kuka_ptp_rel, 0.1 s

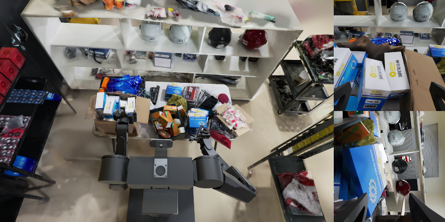R joints 8 43 30 -101 42 -13 19, 391 -268 227, 97 15 -18, 20 -18 96, 51. L joints 3 -6 2 121 5 2 -53, 441 241 366, 94 3 -34, 3 -100 -2, 99. Camera -174 -9 1439, 50 -1 -87, 2 -100 2

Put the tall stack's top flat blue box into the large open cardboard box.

R: PTP_REL {A1 -0.39, A2 -0.42, A3 0.63, A4 2.99, A5 2.06, A6 -2.23, A7 -2.22}
R: GRIP(51.0)
